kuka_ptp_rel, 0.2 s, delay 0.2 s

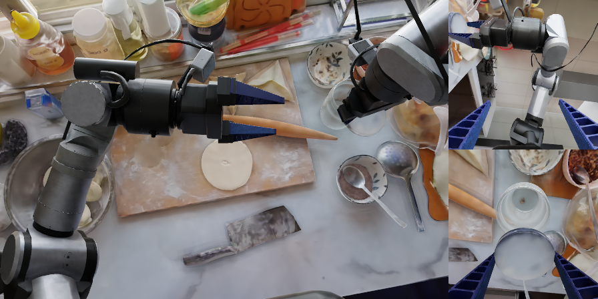R joints -96 -74 90 -82 74 -79 109, 412 -325 176, 0 0 -100, 17 -99 0, 84. L joints -59 28 -22 -73 127 73 61, 383 -104 378, -20 -98 0, 17 -3 98, 103. Camera 201 8 1013, 22 -4 -97, -18 -98 0

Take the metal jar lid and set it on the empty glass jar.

R: PTP_REL {A1 -1.74, A2 2.47, A3 2.89, A4 4.09, A5 -1.89, A6 0.56, A7 -1.96}
R: GRIP(43.1)
L: GRIP(103.2)
